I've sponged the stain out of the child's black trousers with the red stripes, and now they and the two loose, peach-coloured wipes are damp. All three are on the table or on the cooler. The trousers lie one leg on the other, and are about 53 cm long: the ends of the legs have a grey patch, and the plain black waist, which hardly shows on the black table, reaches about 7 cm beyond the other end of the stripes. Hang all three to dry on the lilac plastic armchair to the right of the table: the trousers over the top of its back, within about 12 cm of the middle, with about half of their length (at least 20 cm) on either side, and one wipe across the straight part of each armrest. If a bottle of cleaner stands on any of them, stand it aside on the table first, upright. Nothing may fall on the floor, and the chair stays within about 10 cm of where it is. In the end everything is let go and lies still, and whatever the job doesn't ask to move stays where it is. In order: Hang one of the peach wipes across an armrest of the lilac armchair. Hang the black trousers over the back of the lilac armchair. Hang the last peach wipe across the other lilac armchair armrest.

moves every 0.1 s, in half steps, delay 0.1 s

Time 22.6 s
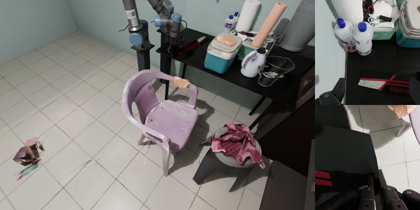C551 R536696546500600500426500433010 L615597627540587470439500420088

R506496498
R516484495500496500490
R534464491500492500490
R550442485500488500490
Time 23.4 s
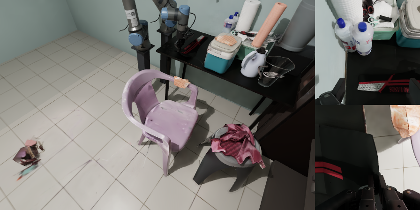C551 R551676541500600500434500425009 L615597627540587470439500420088

R565340473500476500491
R555322473500474500491
R541310474500474500491
R522300477500474500491
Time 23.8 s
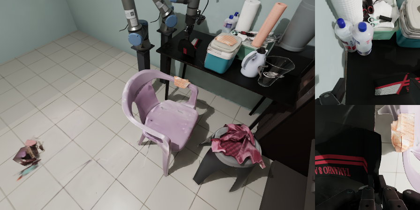C551 R562645536500600500447500415009 L615597627540587470439500420088

R505296481500474500491
R484294487500474500491
R467298491500474500491
R449306495500474500491
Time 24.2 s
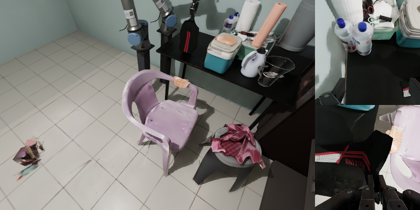C551 R561612534500600500460500408009 L615597627540587470439500420088

R435320499500476500491
R426338504500478500491
R421356508500480500491
R424376511500480500491
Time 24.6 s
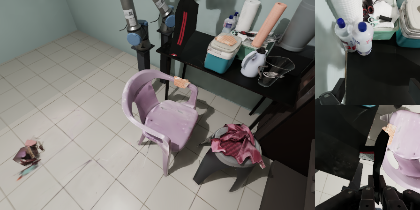C551 R548577534499600500476500403009 L615597627540587470439500420088

R426396511500484500491
R436420511500486500491
R449442508500490500491
R468466505500494500491
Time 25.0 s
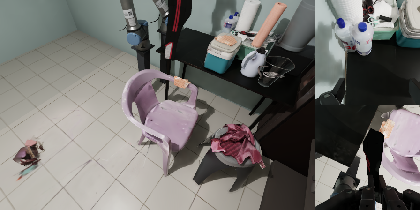C551 R536561536499600500485500401009 L615597627540587470439500420088

R484484503
R496496501
hold
hold
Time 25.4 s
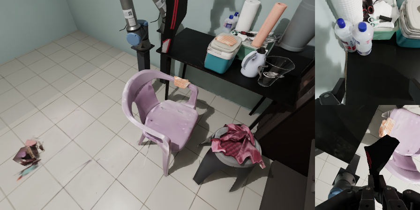C551 R534559536499600500486500401009 L615597627540587470439500420088

hold
R497500497
R494500489500498500491
R485500476500496500491
